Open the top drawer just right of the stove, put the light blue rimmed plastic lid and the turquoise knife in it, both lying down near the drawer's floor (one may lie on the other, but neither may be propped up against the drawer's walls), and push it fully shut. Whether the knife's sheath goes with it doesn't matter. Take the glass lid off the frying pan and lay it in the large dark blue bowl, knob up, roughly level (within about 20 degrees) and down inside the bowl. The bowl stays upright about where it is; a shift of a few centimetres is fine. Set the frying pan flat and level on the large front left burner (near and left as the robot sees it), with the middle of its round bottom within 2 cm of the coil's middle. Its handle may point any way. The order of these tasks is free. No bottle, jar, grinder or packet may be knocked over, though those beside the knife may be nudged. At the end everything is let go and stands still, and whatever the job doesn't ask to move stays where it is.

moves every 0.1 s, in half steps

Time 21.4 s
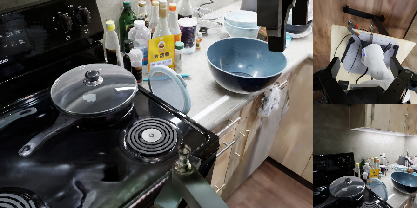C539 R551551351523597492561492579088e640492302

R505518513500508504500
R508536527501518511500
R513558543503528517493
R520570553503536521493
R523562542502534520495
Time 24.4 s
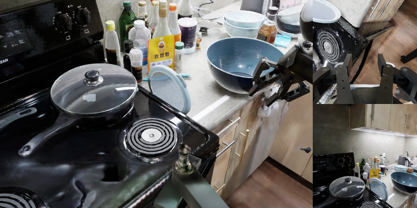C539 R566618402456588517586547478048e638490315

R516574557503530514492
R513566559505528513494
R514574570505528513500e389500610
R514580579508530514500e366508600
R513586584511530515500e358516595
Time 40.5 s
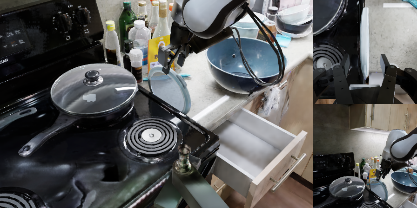C539 R512617438483597518572500569058e598500355

R490534508
R490532510
R488528511
R488522511
R490516510
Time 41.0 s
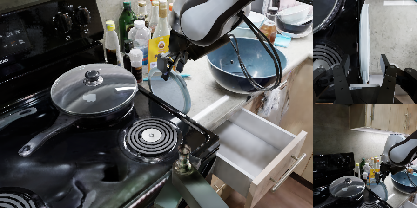C539 R511623438484597517572500569058e596502357

R490510510504500503460
R490504508504500503460
R492500507505500504460
R493498504503500505460
R494498506503500505464
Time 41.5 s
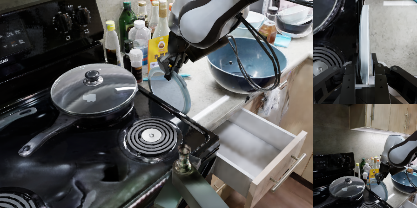C539 R511624439484597518572500569021e595503358

R496500505502500503474
R497500502502500503483
R498500501501500502486
R498502501501500502486
R502502499501500502486
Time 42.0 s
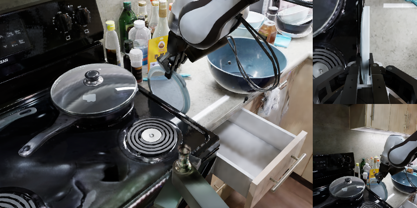C539 R510624440483597519572500569014e595503358

hold
hold
hold
R503502496
R514476492
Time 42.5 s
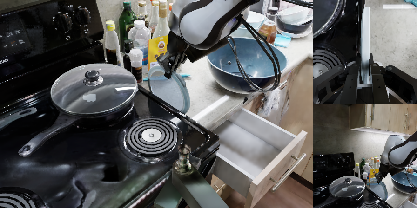C539 R510624440482596519572500569014e595502357

R527452487
R547414481
R563382474
R557398471
R545428470496496497490
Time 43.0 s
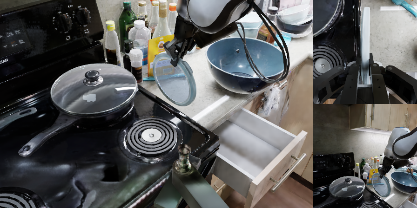C539 R515611440481596521573499568014e600498352

R531464474495496496490
R520486478494496497490
R514494483494496497490
R511494487494496497490
R509490491
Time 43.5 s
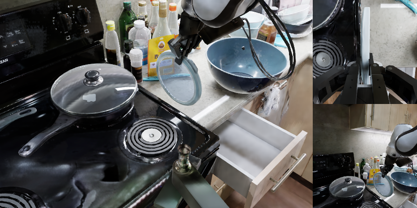C539 R517610437482596519573500569014e603496349

R506488494
R503488496
R501492497
hold
hold
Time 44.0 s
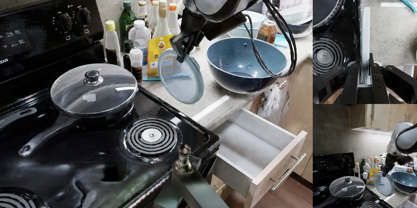C539 R518608437482597518572500569014e604495348

R497504499
R498504501
R498504501
R498504501
R498504501
R498504501
R498504501
R497502504
R497502504
R497502504
R497502504
R497500504
R497500504
R497500504
R497498502
R519500489499508507490
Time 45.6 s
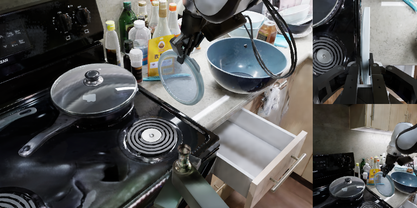C539 R518608437482597518572500569014e604495348

R541502475498516513490
R567506460495524516490
R589502446496526518490
R597496439496526518490
R600492433498526517490
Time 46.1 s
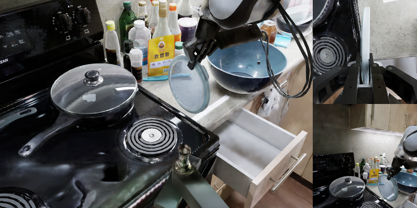C539 R527611432474595517582512556014e609493343

R603490431498526517490
R602490432498526517490
R603490434496526518490
R603492434496526518490
R599492436496526518490
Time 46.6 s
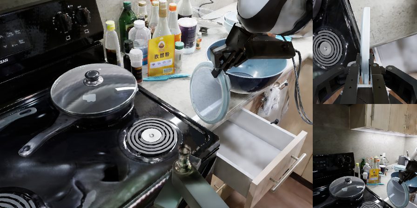C539 R544612423467593518589524539014e618489331

R596494435497526520490
R594498434497528520490
R582498438497526520490
R582506441497526523490
R581512444497528523490
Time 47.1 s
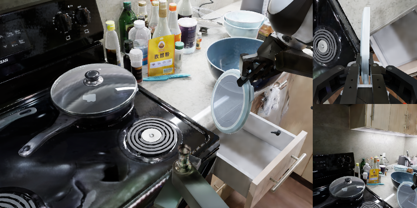C539 R560615414460589522591536520014e627488323

R568512453497524520490
R564522460496526521490
R563532465496530525490
R551528472497524520490
R550540479496524521490
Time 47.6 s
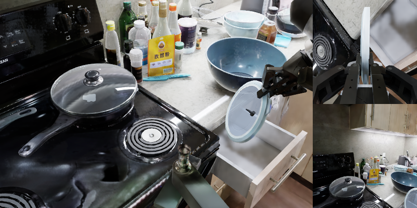C539 R572621409454584527588548501014e635489324

R549550484496528521490
R540542494496524518490e491500530
R537552509496526518490
R535564522497528520490
R535562526497526515490
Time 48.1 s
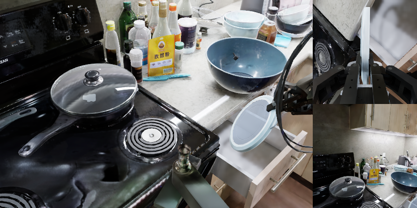C539 R579631406448579533579559484014e632489330

R542572534496528514490
R541580537494528515490
R537576534496528514490
R542584534496528514490
R545590535494530515490
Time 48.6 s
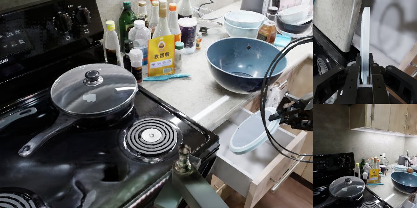C539 R584644409445574539567567468014e619491343

R544584533495528512490
R534588541495526512490
R521590550498524513490
R511582549498520513490
R492576555500514512490
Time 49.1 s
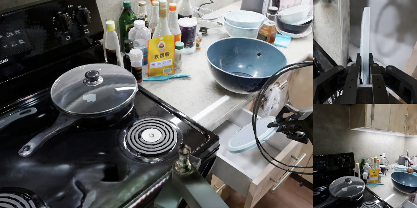C539 R588657417445568548554573459014e604500359

R470568560502508512490
R461554558502506512490
R453550560502504512490
R450548562504502511490
R458540556504502511490
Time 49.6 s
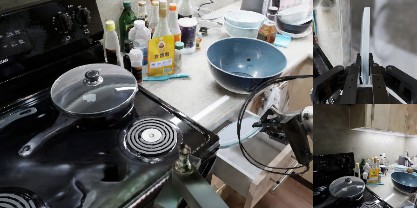C539 R579666427441561552547579461014e593512370

R462538551503502510490
R465536549502502508490
R472534541501502506490
R477532533498502505490e494536531
R487540518491504496524e494528522
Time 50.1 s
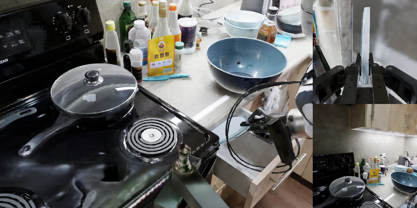C539 R573672434439558554545582463015e588520376

R499548510484504488524
R505556504477504479540
R504562500473502472535
R503562496470502471537
R502558495470500471528
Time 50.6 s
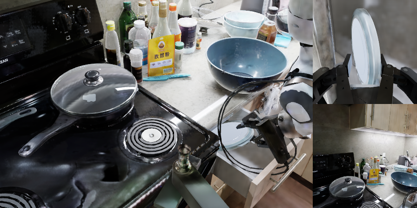C539 R574682435448571547554570453054e585524377

R501552493474498473519
R502538495480498481510
R504532495483498482512
R509528495484498484510
R509526495484498484508
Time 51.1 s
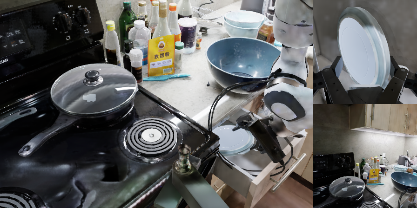C539 R573688434456581540561559447080e581528377

R507524496484498484500
R507524496484498484500
R504524495485498485500
R505518497488500486500
R505512497490500490500
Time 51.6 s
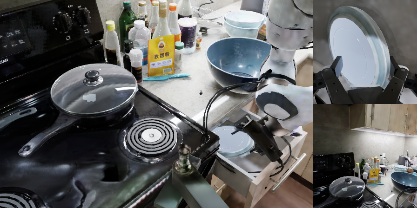C539 R574692433461586534564552443080e580530378

R505506497493498492500
R506502499494498494500
R506500499494498494500
R506500499494498494500
hold
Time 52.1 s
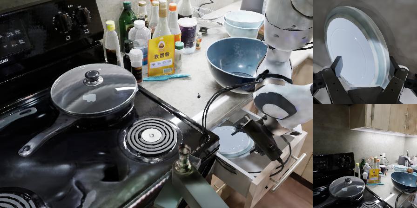C539 R574693433463587532565549442080e580531378

hold
hold
hold
hold
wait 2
R513496490498496497500
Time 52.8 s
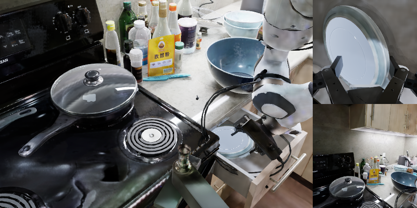C539 R574693433464588531566548442080e579531377

R523492480494492494500
R519468473489494497495
R509442467484500504495
R497408465482508512490
R488382461480512518493
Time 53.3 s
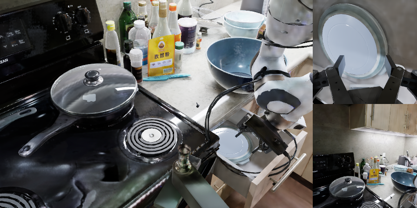C539 R577689430465591522568541439070e582526376

R480360456479514521490
R479348450481514520495
R476336445482512517492
R477330437483512514500
R482370443488508511492
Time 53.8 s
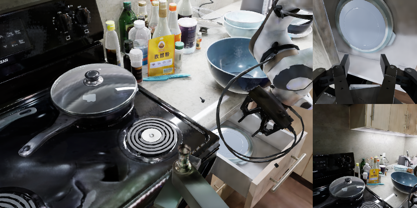C539 R573665426461591515560537430057e595508366

R482370439488508511500
R484366434486506512500
R480354436485508511496
R473338439485510511500
R457336455486516508491
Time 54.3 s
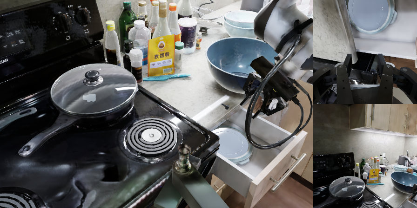C539 R569642423460591510556533424048e608495349

R446342468487520505500
R440376487489522501495
R442412503490520499500
R446444514489520497500
R465474511490514499500
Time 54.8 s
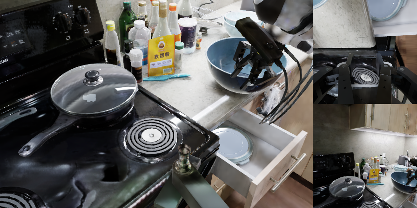C539 R557620427462591514545531416043e618490336

R464490527491514496500
R462500539493514492500
R453506556494516490500
R463512544493512492500
R461518549493512492500
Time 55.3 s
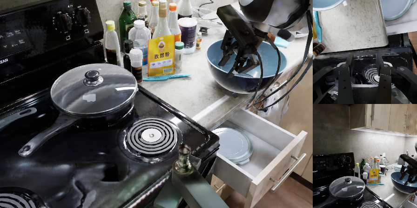C539 R549616435467593518538530413043e614491340

R461520558494514490500
R454518569496516489500
R462520551495512491500
R460522552494512490500
R458522556494514490500
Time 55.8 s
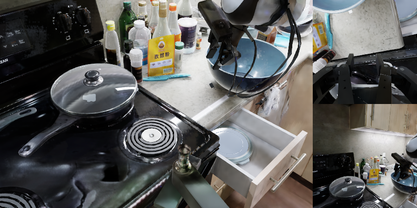C539 R542616447473594522532530410043e607494348

R455520567495516487500
R465520549493512488500
R467522552492512486500
R466522558492514486500
R462520567491516484500
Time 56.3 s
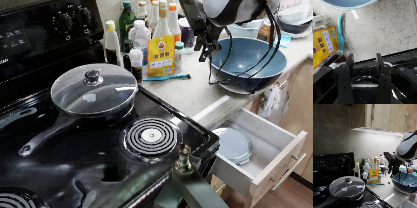C539 R533616459480594527525531408043e598500355

R471520551492512486500
R468524554492514486500
R469526559493516483500
R463526569493518483500
R473526554494512485500e454554544
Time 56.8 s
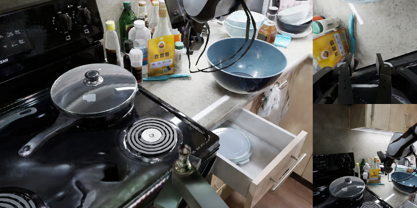C539 R524617471487595529517531407043e589508361

R477544554494510485500e455564550
R483560555492510486500
R482574563491510489500
R491562549491508491500
R497574543491506491500
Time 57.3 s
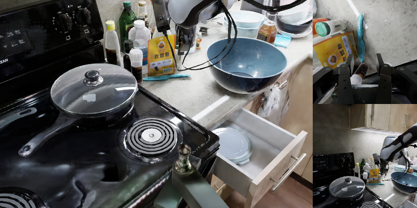C539 R519624481493595531514532406043e581518368

R502584536490504494500
R503596535490502494500
R505580525488502495500
R503584526489500497500
R500588530488500500500
